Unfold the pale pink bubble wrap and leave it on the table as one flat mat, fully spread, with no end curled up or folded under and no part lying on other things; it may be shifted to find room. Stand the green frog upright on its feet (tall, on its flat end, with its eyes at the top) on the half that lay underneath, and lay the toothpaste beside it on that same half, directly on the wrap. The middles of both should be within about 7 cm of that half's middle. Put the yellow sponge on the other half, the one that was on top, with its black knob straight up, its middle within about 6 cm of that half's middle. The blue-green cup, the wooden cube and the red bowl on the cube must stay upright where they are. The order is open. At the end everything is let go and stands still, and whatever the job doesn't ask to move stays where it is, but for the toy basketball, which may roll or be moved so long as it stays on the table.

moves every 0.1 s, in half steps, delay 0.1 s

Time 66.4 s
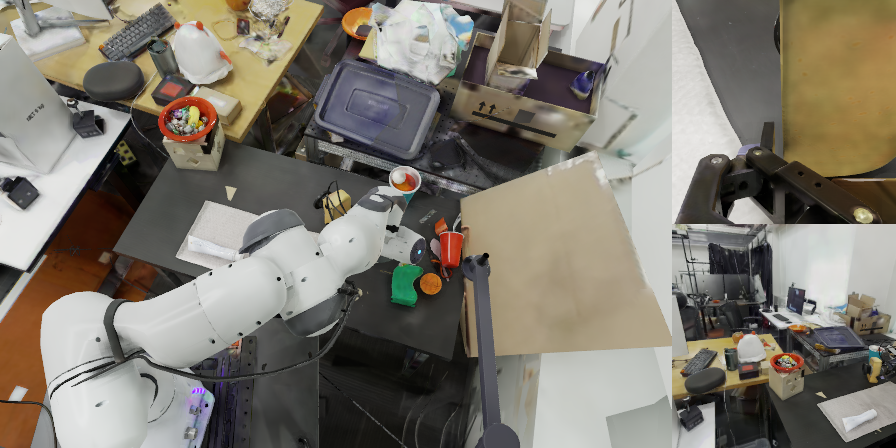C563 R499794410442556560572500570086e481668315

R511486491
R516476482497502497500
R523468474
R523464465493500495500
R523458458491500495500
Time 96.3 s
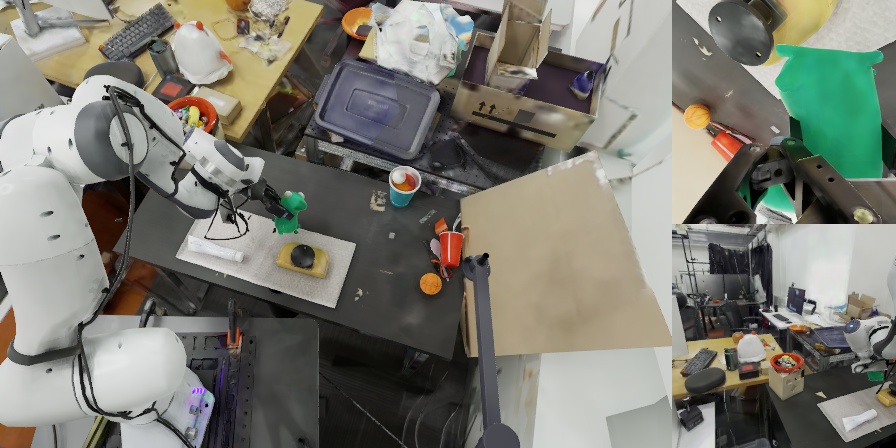C563 R464767398563577488466541585052e404620343

R418494500522514477490
R419498499522514477490
R420500503522514477490
R420502506522514477490
R418502510522516477490
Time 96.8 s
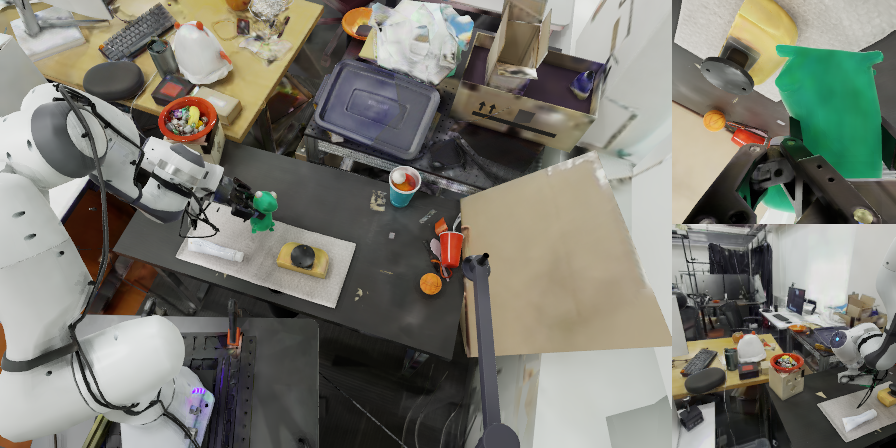C563 R446767399572569492480531593052e389623341

R416504511521516478490
R415510513522516479490
R415516513522516479490
R415522513522516479490
R441520510514512486490
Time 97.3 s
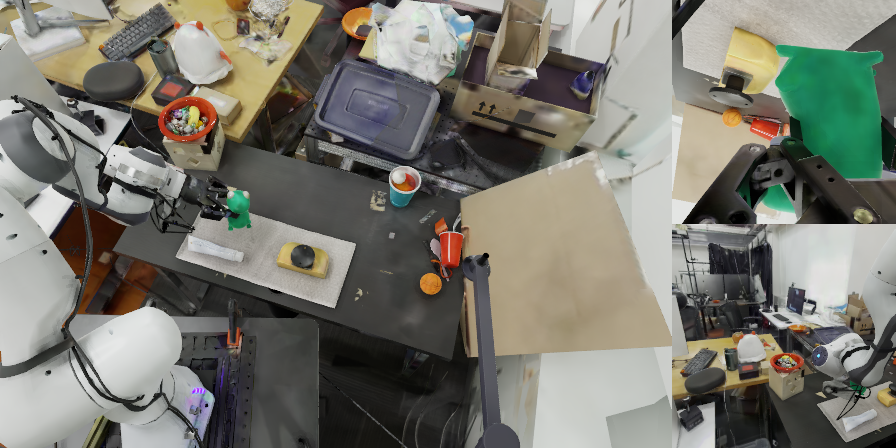C563 R429767401580559494494518598052e376629339

R452540511511510488490
R460556512510510490490
R463564512508510491490
R472556510506506492490
R482556510503502495490
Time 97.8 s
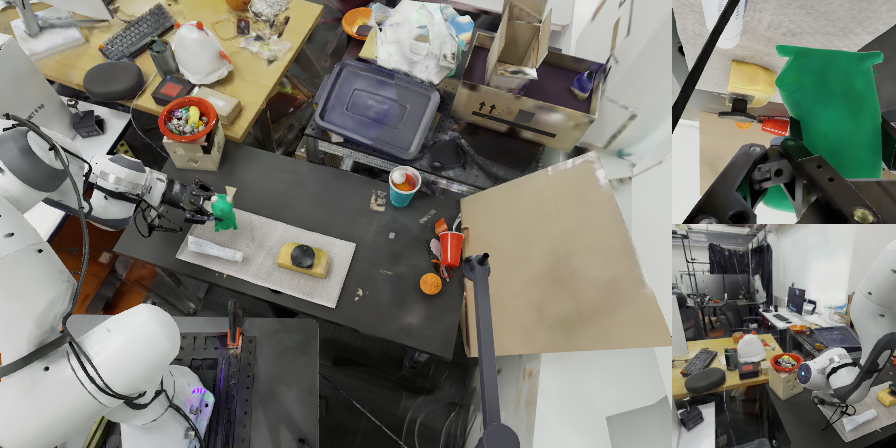C563 R418774402584554493502510599052e368640339

R491550508
R495546507
R498538504
R500526503
R500522503
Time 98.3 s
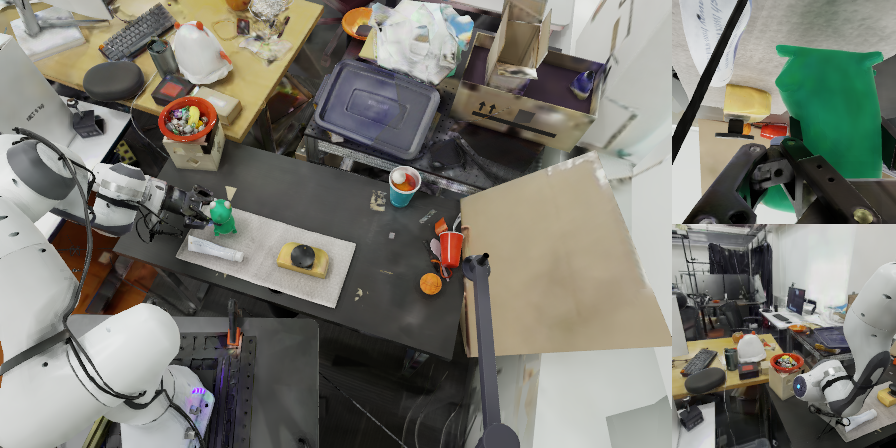C563 R415782403585552494502508600052e366649340

R501520502
R500522500
R500522500
R502522499
R502524499
